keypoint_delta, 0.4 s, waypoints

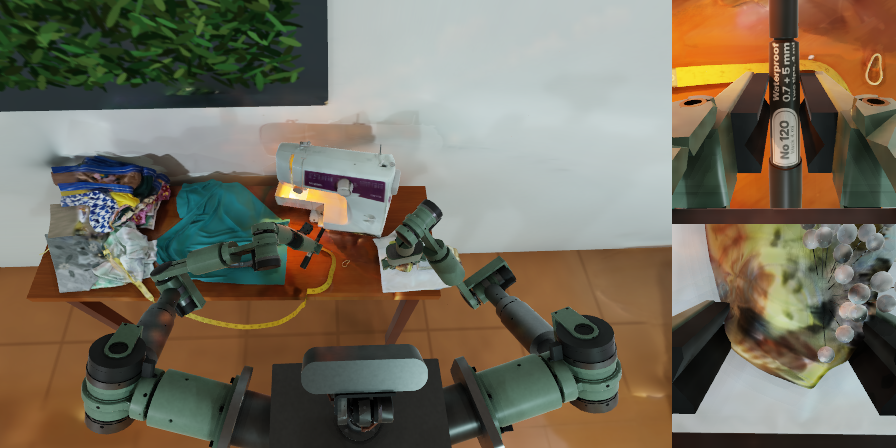R 216 1143 512, 14 96 22, 97 -18 16, 53. L -62 1132 570, 31 89 33, 83 -9 -55, 15. Camera 1231, 1 87 49, 100 -1 0

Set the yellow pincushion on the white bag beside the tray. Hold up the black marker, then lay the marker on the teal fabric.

R501518499517497502480504498 L488506513544479456591474456
